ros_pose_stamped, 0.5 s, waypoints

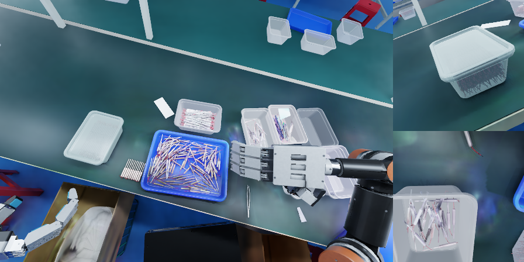R 434 -237 123, 40 -29 -87, -63 -78 -3, 123, tips -102 -40 148, -152 -185 136, -124 -204 133, -94 -220 132. L 391 472 107, 94 -1 -35, -1 -100 1, 107, tips -104 45 145, -136 173 142, -106 187 141, -75 199 139. Camera 348 62 631, 41 -12 -90, -9 -99 10
right_pose: {position: {x: 0.4344, y: -0.2372, z: 0.1234}, orientation: {x: 0.911, y: -0.324, z: 0.244, w: 0.073}}
right_gripper: {position: 0.1233}
right_thumb: {thumb_x: -0.1015, thumb_y: -0.0401, thumb_z: 0.1479}
right_index: {index_x: -0.1521, index_y: -0.1851, index_z: 0.1364}
right_middle: {middle_x: -0.1243, middle_y: -0.2043, middle_z: 0.1334}
right_ring: {ring_x: -0.0940, ring_y: -0.2198, ring_z: 0.1323}
left_pose: {position: {x: 0.3911, y: 0.4725, z: 0.1065}, orientation: {x: 0.822, y: -0.002, z: 0.569, w: 0.007}}
left_gripper: {position: 0.1069}
left_thumb: {thumb_x: -0.1038, thumb_y: 0.0454, thumb_z: 0.1447}
left_index: {index_x: -0.1361, index_y: 0.1731, index_z: 0.1415}
left_middle: {middle_x: -0.1059, middle_y: 0.1874, middle_z: 0.1408}
left_ring: {ring_x: -0.0747, ring_y: 0.1991, ring_z: 0.1389}

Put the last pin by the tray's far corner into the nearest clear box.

right_pose: {position: {x: 0.4524, y: -0.1818, z: 0.1226}, orientation: {x: 0.829, y: -0.506, z: 0.235, w: -0.039}}
right_gripper: {position: 0.1246}
right_thumb: {thumb_x: -0.1015, thumb_y: -0.0405, thumb_z: 0.1478}
right_index: {index_x: -0.1520, index_y: -0.1850, index_z: 0.1365}
right_middle: {middle_x: -0.1243, middle_y: -0.2044, middle_z: 0.1333}
right_ring: {ring_x: -0.0938, ring_y: -0.2195, ring_z: 0.1324}
left_pose: {position: {x: 0.3911, y: 0.4723, z: 0.1063}, orientation: {x: 0.822, y: -0.002, z: 0.569, w: 0.008}}
left_gripper: {position: 0.1088}
left_thumb: {thumb_x: -0.1035, thumb_y: 0.0460, thumb_z: 0.1445}
left_index: {index_x: -0.1359, index_y: 0.1728, index_z: 0.1416}
left_middle: {middle_x: -0.1056, middle_y: 0.1869, middle_z: 0.1409}
left_ring: {ring_x: -0.0745, ring_y: 0.1988, ring_z: 0.1389}
